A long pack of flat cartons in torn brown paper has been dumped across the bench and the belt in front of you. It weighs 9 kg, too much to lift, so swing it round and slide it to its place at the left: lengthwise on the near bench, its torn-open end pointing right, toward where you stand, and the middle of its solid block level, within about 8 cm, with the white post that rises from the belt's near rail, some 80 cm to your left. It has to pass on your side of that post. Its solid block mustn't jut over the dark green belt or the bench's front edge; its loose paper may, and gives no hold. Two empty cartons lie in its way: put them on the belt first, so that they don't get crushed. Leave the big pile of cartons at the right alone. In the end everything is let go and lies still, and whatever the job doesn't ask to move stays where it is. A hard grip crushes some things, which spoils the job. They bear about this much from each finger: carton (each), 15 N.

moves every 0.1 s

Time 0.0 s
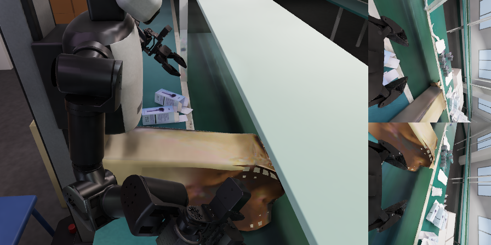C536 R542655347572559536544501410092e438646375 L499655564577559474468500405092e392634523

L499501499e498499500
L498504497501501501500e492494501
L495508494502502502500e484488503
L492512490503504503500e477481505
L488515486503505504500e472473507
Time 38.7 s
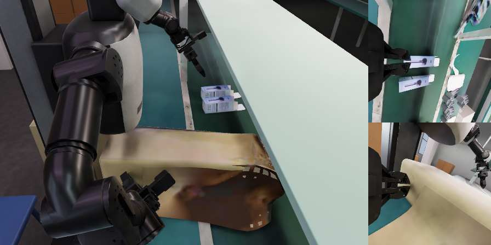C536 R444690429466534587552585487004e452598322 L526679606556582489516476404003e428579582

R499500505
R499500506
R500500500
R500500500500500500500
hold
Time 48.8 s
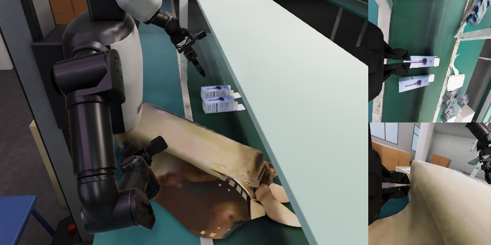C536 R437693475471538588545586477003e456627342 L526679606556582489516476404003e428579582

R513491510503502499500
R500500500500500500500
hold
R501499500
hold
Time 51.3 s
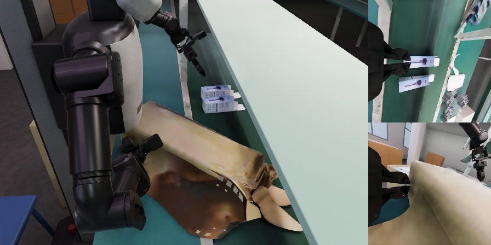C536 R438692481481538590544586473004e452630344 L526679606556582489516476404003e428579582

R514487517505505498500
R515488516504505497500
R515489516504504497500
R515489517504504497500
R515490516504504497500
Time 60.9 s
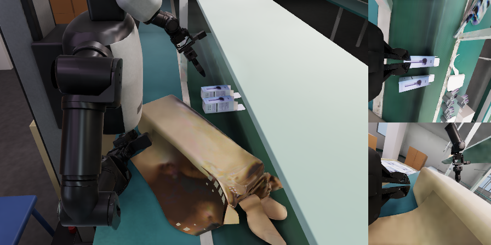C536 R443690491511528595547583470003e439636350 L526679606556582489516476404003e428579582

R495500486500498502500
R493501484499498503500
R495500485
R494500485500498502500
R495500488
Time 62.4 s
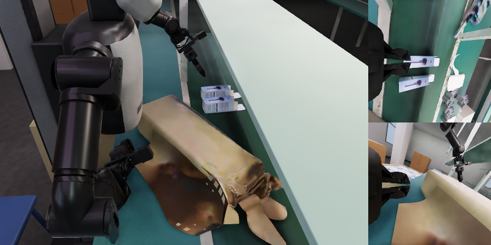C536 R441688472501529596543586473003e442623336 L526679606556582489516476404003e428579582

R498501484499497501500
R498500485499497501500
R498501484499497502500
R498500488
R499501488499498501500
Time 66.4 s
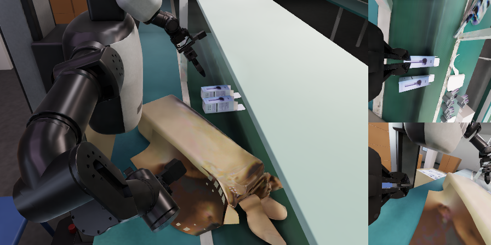C536 R450675417460545580549584478003e450580318 L526679606556582489516476404003e428579582

R508496487498497499500
R509496487497497499500
R508496486497496500500
R509495487498496499500
R509496487498496499500
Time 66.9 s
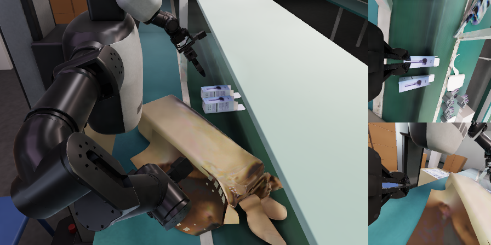C536 R453673411455548575552583479003e450577318 L526679606556582489516476404003e428579582

R508497486497496499500
R509497487497496499500
R509496486497496499500
R509495487497497499500
R509496486497497499500
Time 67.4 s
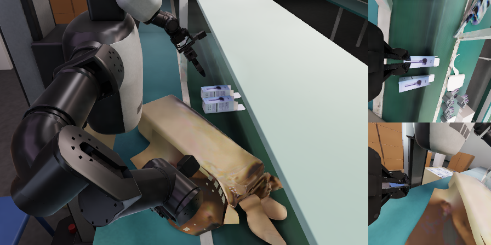C536 R456671404450552570555581479003e451575318 L526679606556582489516476404003e428579582

R509496487498496499500
R509496487498496499500
R509496487497497499500
R509495487497497499500
R509495486497496499500
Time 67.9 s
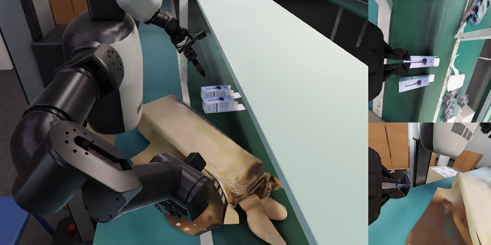C536 R460668398446555564557579480003e451574318 L526679606556582489516476404003e428579582

R509496486498496499500
R509496487498497499500
R509496487497497499500
R509495487497497499500
R509495487497497499500
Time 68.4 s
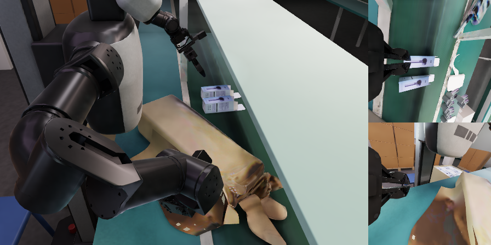C536 R463666392443558558560578481003e451573318 L526679606556582489516476404003e428579582

R506498492
R506498492498498500500
R506497491
R508496491498498499500
R506497491
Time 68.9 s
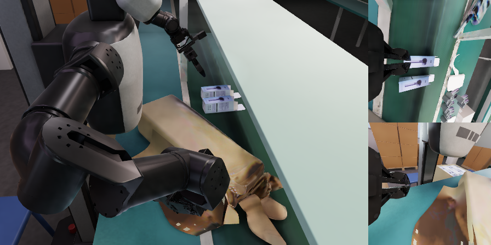C536 R466664388441560554562577482003e452573318 L526679606556582489516476404003e428579582

R505497492499498500500
R505498492498498500500
R506498493
R505497494499499500500
R504498494
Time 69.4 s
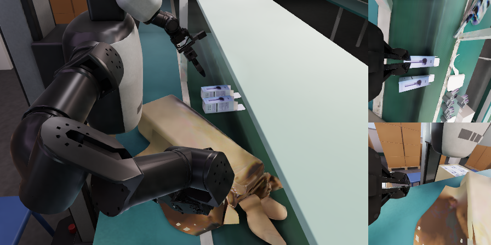C536 R468663385440561551563576483003e452573318 L526679606556582489516476404003e428579582

R503499495499499500500
R503499495
R504498496499499500500
R504498495
R503498496499499500500
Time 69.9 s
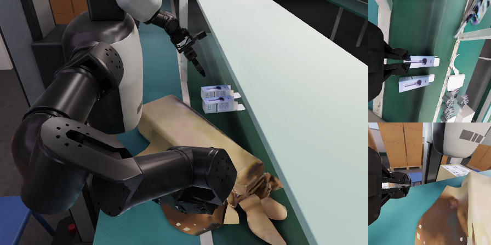C536 R469662383439562549563576484003e452573318 L526679606556582489516476404003e428579582

R503498495
R504498495498499500500
R504499495
R504498496
R503498496499499500500
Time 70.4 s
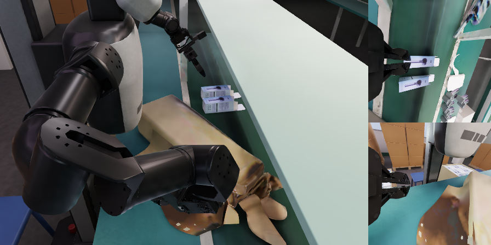C536 R470662381438563547564575484003e453574318 L526679606556582489516476404003e428579582

R503499496
R502499498
hold
hold
hold
Le501500500
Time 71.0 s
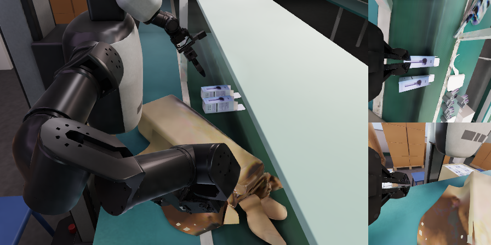C536 R470661380437563546564575484003e453574318 L526679606556582489516476404003e428579582

L500500498499499500500e500501500
L500501496498498500500e499503500
L499503494496497500500e497505499
L499504491495496500500e496507499
L500504489494495499500e495508499
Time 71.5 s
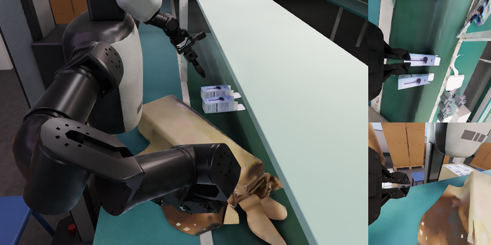C536 R470661380438563546564575483003e453574318 L526680603557581487521470407003e427581582

L502505484493495499500e495509498
L503507479492495500500e496512498
L506507473491495499500e497514498
L509507468490496499500e499515497
L511508463489497499500e501517497
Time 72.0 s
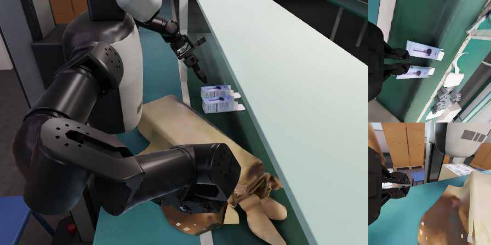C536 R470661380438563546564575483003e453574318 L528683590559578479528456415003e426587581

L515506459488498499500e504518497
L516505454488499499500e506519497
L519502451488500499500e509518496
L520500447488502500500e511518496
L521497447489503500500e514517496
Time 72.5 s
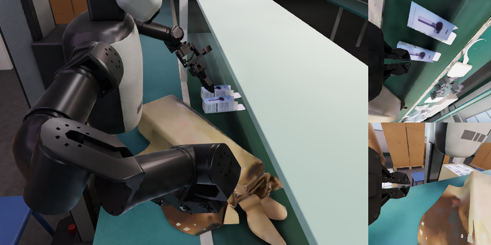C536 R470661380438563546564575483003e453574318 L536684567559572464529439426003e429596579

L522493447489504499500e515515496
L520492449490505499500e515513496
L518491453492505500500e515510497
L515491457493505500500e514508497
L512490462495504499500e512506497
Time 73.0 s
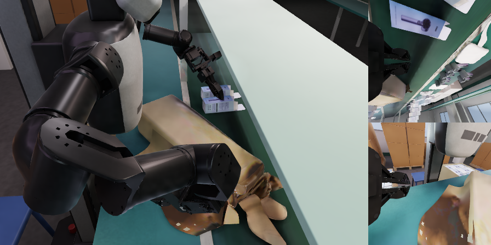C536 R470661380438563546564575483003e453574318 L545680543556565449524429434003e436601577

L509492469496504500500e510505498
L507494477497503500500e509504498
L505496488e506502499
L501499495e502501500
hold
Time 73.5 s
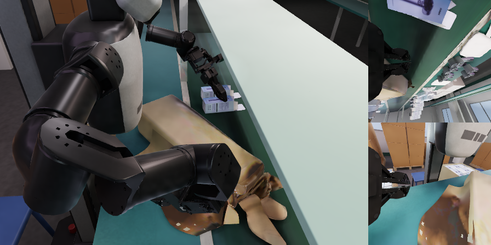C536 R470661380438563546564575483003e453574318 L547677535554564445521426436003e439603576

hold
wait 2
L500503498498500501500e503504498
L502510492495499502500e506511495
L506519482491497504500e512520490
L508526468487497507500e519528484
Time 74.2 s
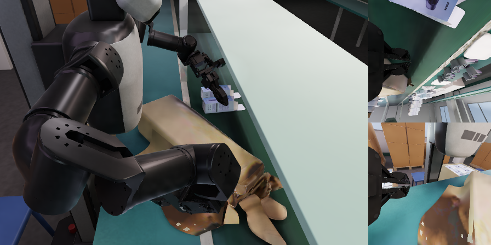C536 R470661380438563546564575483003e453574318 L548683530553561441526422443003e443608573

L511530452484498509500e528533477
L516529435483500510500e538533471
L519526419484504510500e548530464
L520518408486508510500e556523458
L520508403488511509500e561513454
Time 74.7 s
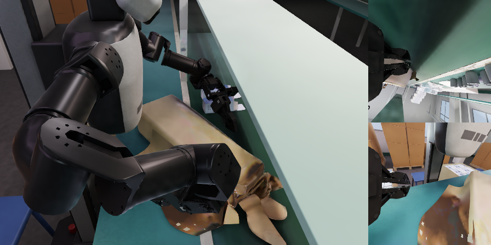C536 R470661380438563546564575483003e453574318 L555695493539551423540416463003e464622556

L520499405492513508500e563502452
L518493414498514506500e560492452
L515488427502514503500e553485454
L513486442504513501500e545480458
L512487458505511500500e537479463
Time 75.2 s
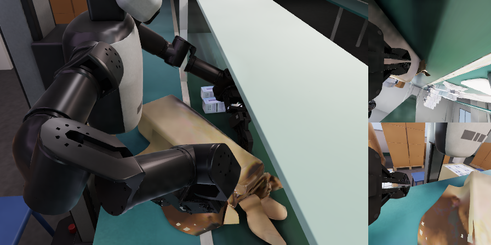C536 R470661380438563546564575483003e453574318 L561690455516552416537418456003e489618533

L510488473506508499500e527481472
L507492486504504499500e514488485
L503498496e506495493
hold
hold
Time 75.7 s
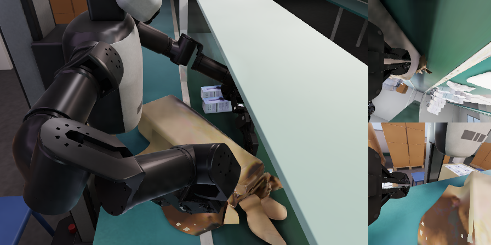C536 R470661380438563546564575483003e453574318 L563688449512556418534420451003e494614527

hold
hold
L498499499
L496500496
L494502494
L494503494
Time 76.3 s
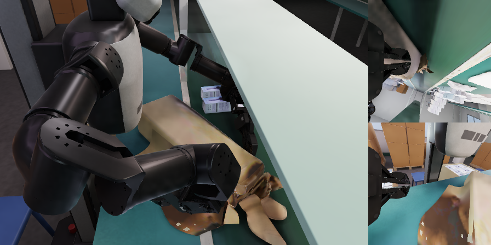C536 R470661380438563546564575483003e453574318 L562688447512556418534420451003e493615529

L494502494
L494503494
L494503494
L494503494
L494502494500499500500
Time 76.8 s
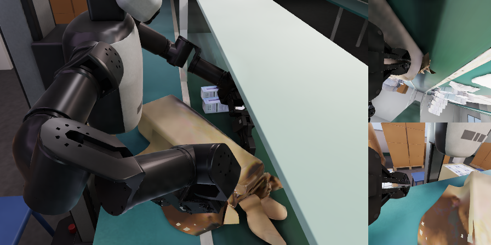C536 R470661380438563546564575483003e453574318 L559689444512556418534420451003e491617531

L494502494
L493503493
L490502491
L487501491500500501500
L484501489
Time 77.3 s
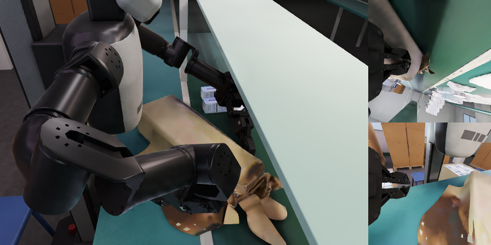C536 R470661380438563546564575483003e453574318 L559689443517557419535420451003e487620534

L482501487498502501500
L480501486498503502500
L477501484499505502500
L475501482498506501500
L473501480498507501500
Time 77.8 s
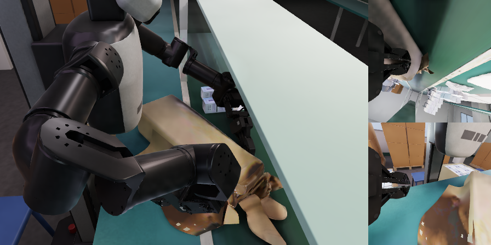C536 R470661380438563546564575483003e453574318 L559689443519557420536420452003e486621536

L470501478498508502500
L468501476498509502500
L467501475497509502500
L465501474497510503500
L462501473497510503500
